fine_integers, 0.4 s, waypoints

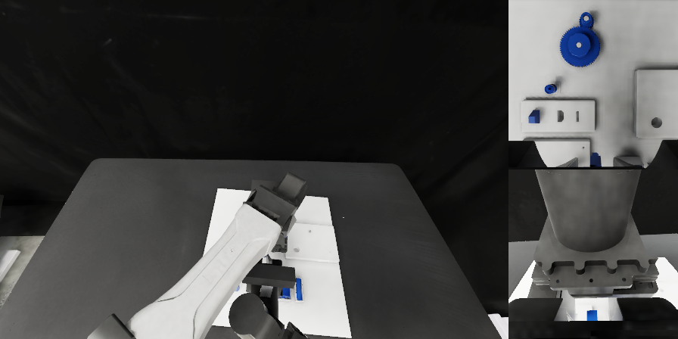R 353 -24 75, 96 -13 -24, -13 -99 0, 10. L 372 -27 84, 29 -3 -95, -11 -99 0, 40. Camera 187 33 632, 63 -6 -77, -5 -100 4
35256,-2437,7475,24023,-1610,18894,980,37175,-2714,8355,30841,-1664,4678,3988

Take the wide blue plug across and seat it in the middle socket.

35255,-2439,7464,24023,-1608,18891,0,37164,-2716,8337,30838,-1769,4672,4
